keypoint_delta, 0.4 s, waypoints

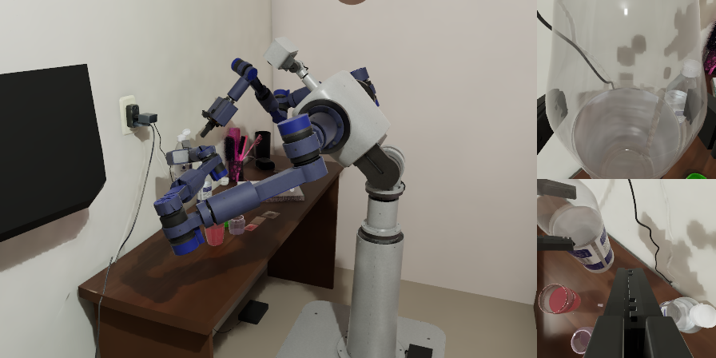R -239 490 1831, -62 74 -27, -35 5 94, 0. L -302 548 1725, -40 33 85, 91 0 42, 65. Base. Camera 847, 0 34 94, 100 0 0

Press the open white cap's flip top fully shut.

R471477477502493484497491481 L500500500463500483537500517 B500500501
